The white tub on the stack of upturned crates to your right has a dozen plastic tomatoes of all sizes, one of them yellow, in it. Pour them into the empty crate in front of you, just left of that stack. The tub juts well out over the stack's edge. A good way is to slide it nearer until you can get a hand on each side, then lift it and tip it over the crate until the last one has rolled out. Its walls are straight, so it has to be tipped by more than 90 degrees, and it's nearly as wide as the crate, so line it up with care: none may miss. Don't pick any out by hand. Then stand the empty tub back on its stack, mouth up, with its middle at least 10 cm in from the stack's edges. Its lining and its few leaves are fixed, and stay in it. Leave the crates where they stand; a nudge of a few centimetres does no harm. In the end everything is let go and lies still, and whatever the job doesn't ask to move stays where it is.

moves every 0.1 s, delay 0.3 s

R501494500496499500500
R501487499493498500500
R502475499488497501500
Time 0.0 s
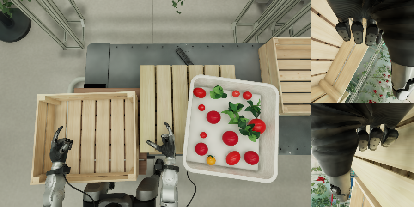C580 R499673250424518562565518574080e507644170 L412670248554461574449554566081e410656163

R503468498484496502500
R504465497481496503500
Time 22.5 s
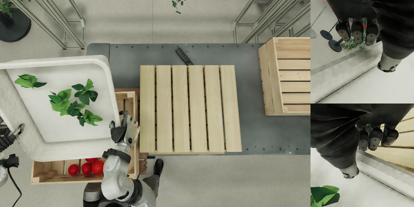C580 R465646263436555554567506574028e490641202 L388642260558544569424498565028e372621179

R502495501
R502495501
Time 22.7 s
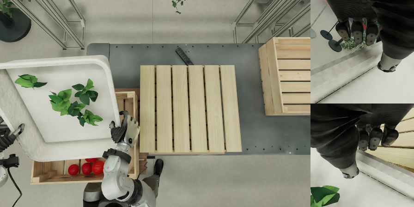C580 R465646263436555554567506574028e490641202 L388642260558544569424498565028e372621179

R513495505503501500490 L509501505500504500490
R523495509504502499490 L519503512501505500490
R533495507504503500490 L529503514501506500490
R537496503502504500490 L534504511499506501490
R539496500501504500490 L535503508497506502490
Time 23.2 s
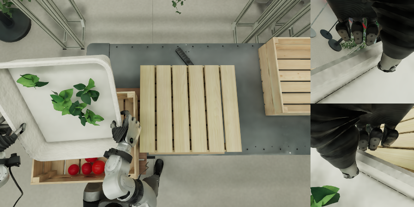C580 R467646263437555555568505573028e492641202 L390643261559544568425498566028e373623181

R540495497500504501490 L536502506496507502490
R540495495498504501490 L537502504494507502490
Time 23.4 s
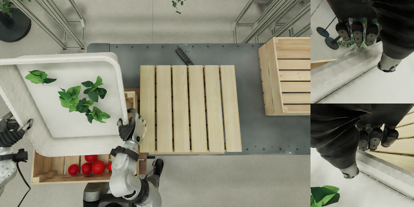C580 R475646264439555557570504571028e497641201 L398643265561543567427498568028e375627186

R540495494496504500490 L537503503492507502490
R540497492494504500490 L536506500490506502490
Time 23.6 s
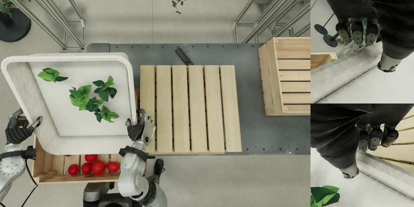C580 R480646264440555558572505569028e500641200 L403643267562543565428499570028e377629190

R539500489492504501490 L537510498488506501490
R539501489491504501490 L536511497487506501490
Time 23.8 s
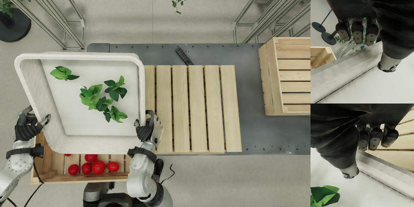C580 R487646263442556559574507567028e504640198 L410643268564545562431500572028e380630195

R538503489490504501490 L535512496486505501490
R538505488489503502490 L535514495485505502490
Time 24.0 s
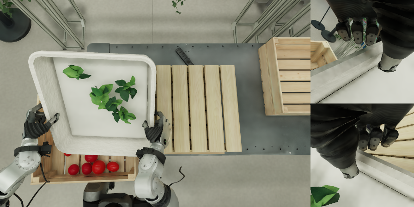C580 R494646262443559557576510564028e508638197 L417643269566549558433502574028e384631200

R537506487489503502490 L535514494485505501490
R537507487489503502490 L534515493484505501490
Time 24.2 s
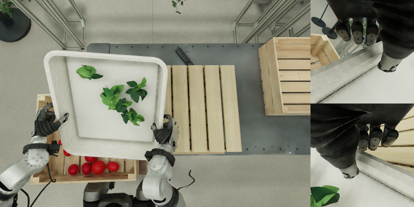C580 R501647260445563555577514562028e513635196 L425644269567552553435507576028e389632205

R536508487488503503490 L533516492484504502490
R534508488488503503490 L532516492484504502490
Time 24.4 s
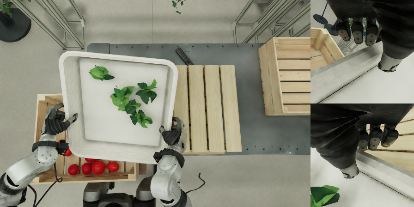C580 R508648258446567551579519558028e517633194 L432646269568557547437512577028e395633209

R533510489488502503490 L530517491484503502490e524489512
R533513488487502503490 L531520490483503502490e523486512
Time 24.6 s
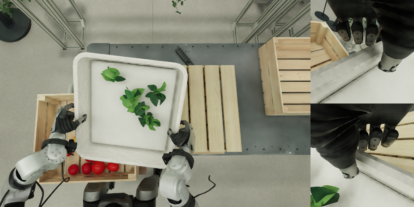C580 R515650255446570547580524555028e521629193 L439648268568561540439518577028e401633213

R533513488488502503490 L532522489483503502490
R534515488487502503490 L532523490483503502490
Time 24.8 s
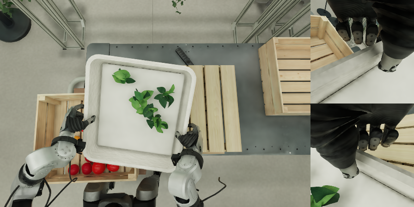C580 R522652253446574541581531551028e525625191 L446651268568565533440524576028e408631216

R535515489487502503490 L532522490483503502490
R533514491488501503490 L530521491484502502490
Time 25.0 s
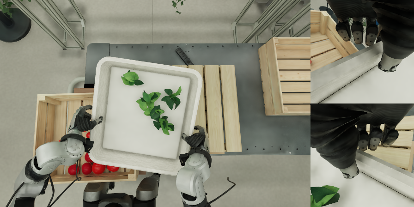C580 R527654251446576537581535548028e526622191 L451653267568568528441529575028e412629218

R531517493490501502490 L528524492485502501490
R531520494490500501490 L527528493486501501490
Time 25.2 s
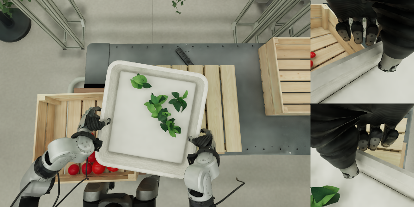C580 R534657248445578530581541542028e528618191 L459657266567572519441536573028e419626219

R524519497493499500490 L520527495490501500490
R518518498496498500490 L512524496492500500490
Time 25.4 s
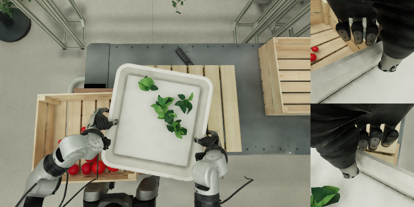C580 R538660247444579526581545538028e528616193 L463659265566574515441539571028e423624220

R511514499 L507518497495500499490
R509509501500498499490 L504514499496500499490
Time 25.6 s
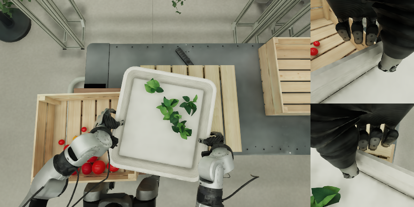C580 R543663246443579522580548535028e527616195 L468663264565575510441543568028e429621219

R506503503501498498530 L501509500497500498530
R503500503501498499530 L499505501498500499530
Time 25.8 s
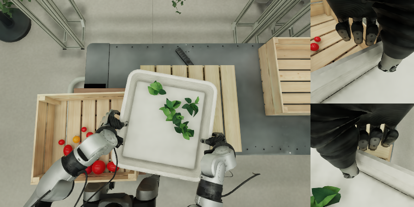C580 R545667246442579519580550533028e525616198 L470667263565576507440544567028e434620218

R501500502500498499521 L498503500499500499520
L496503501
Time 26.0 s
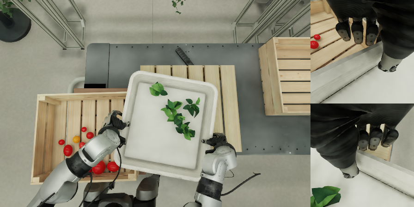C580 R547669246443580519580550533029e525617199 L471669263565576506441546566030e436619217

R498499502 L498502500
R497500502 L498503499
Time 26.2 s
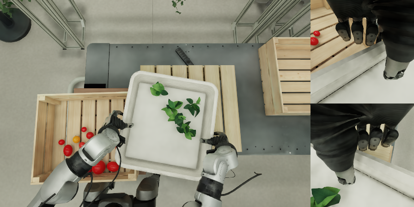C580 R548669246443580519580549534050e524617200 L472669263567574504442549565050e437619217

R498499502 L499502499
R499490502503499501515 L498492500502500499515
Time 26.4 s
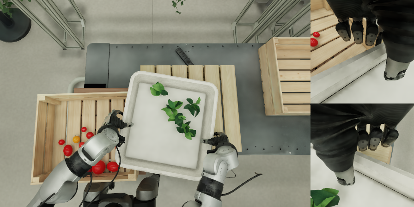C580 R548669246443580519581549533051e524617200 L471669263567574505442548566051e436619217

R500481501505499501515 L498483500505500497515
R502466500509500503520 L498466500509501493520
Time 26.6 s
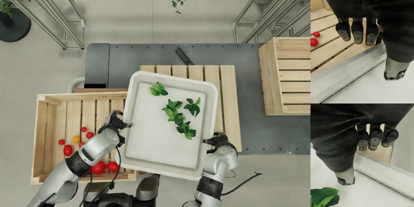C580 R548669246443580519580549534051e524616200 L471670263567574505442548566051e436619217

R504455500512500503515 L499452499513502490515
R509449500514500504507 L493444501515502489506
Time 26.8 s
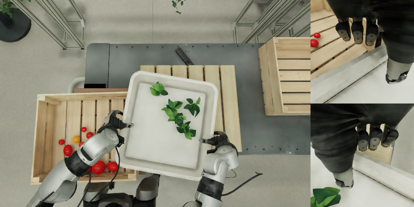C580 R548667246443580519580548535061e525616199 L470669263566575506441547566061e434620218

R511447501515500505500 L490441501516502488500e468501505
R508465502511500504500 L493460501511501492500e478497504
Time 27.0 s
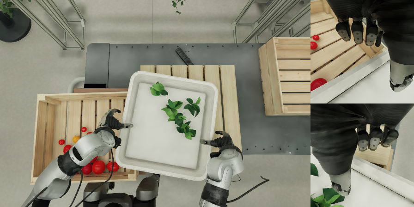C580 R550659245443578524580546538076e528612194 L468662264569571512443544569077e427623219

R502483502506500502500 L501480497504502495500
R500496501 L506493497501502497500
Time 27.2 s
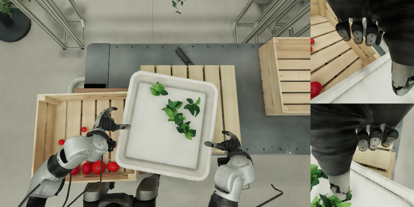C580 R551652245442576529579545541077e530610191 L467655264572567517445541573077e423624220

R501498500 L502495501
R502498500 L501495501
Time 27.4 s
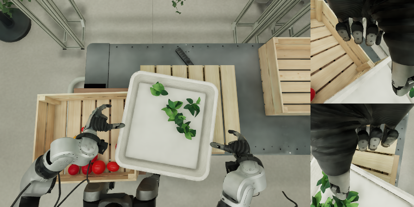C580 R553646245440573533578544544077e531607190 L465648264575563520447539576077e419624220

R502498499 L500496502
R502498499 L500496502
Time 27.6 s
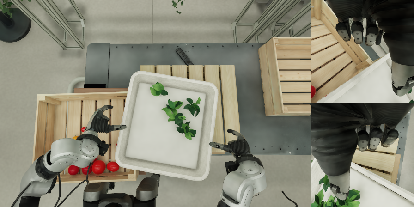C580 R552646245440573533578544544077e531607190 L466648264575563519448539576077e419624220

L500496502
L500498501
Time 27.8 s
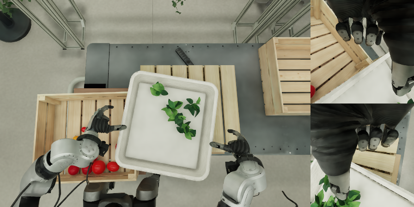C580 R553646245440573533578544544077e531607190 L466648263576562519449539576077e419624220

hold
hold
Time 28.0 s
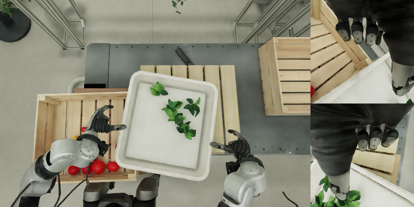C580 R553646245440572534578544544077e531607189 L466648264576562519449539576077e419624220

hold
hold
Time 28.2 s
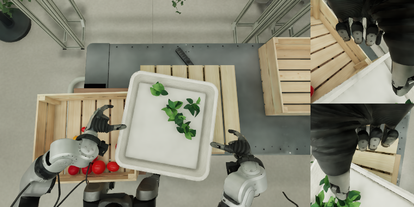C580 R553646245440572534578544544077e531607189 L466647264576562520449539576077e419624220

hold
hold
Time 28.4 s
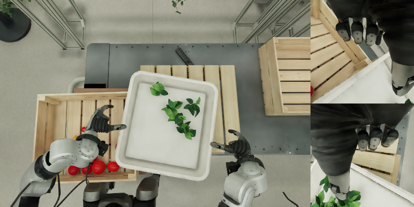C580 R553646245440572534578544544077e531607189 L466647264576562520449539576077e419624220

hold
hold
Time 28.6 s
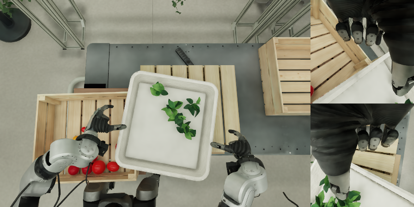C580 R553646245440572534578544544077e531607189 L466647264576562520449539576077e419624220

hold
hold
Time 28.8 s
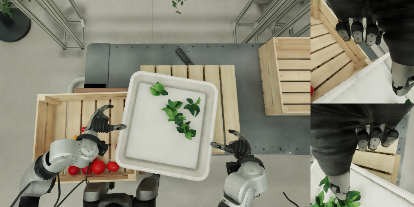C580 R553646245440572534578544544077e531607189 L466647264576562520449539576077e419624220

hold
hold
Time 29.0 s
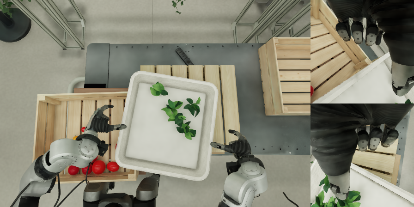C580 R553646245440572534578544544077e531607189 L466647264576562520449539576077e419624220

hold
hold
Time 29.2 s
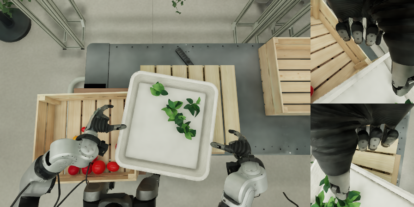C580 R553646245440572534578544544077e531607189 L466647264576562520449539576077e419624220

done
